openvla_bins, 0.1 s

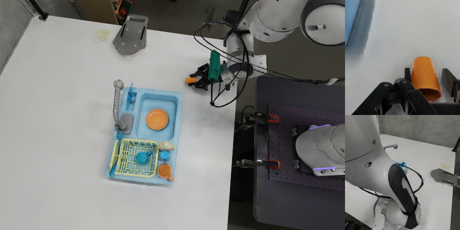R 95 -175 908, -79 7 60, 16 -94 31, 49. Camera 829, 0 -32 -95

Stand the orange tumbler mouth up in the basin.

128 128 130 128 128 128 27
